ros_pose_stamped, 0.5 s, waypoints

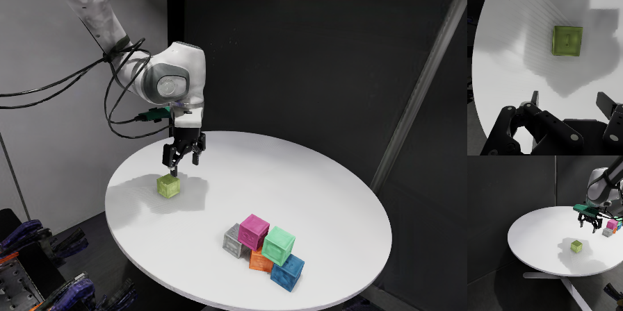R 551 -28 126, 1 3 -100, 100 5 1, 88. Camera 105 -494 517, 74 50 -45, 60 -79 11
pose: {position: {x: 0.5511, y: -0.0278, z: 0.1260}, orientation: {x: -0.690, y: -0.724, z: -0.011, w: 0.007}}
gripper: {position: 0.0879}

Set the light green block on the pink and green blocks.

pose: {position: {x: 0.5573, y: 0.0518, z: 0.0735}, orientation: {x: -0.696, y: -0.718, z: 0.002, w: 0.001}}
gripper: {position: 0.0880}
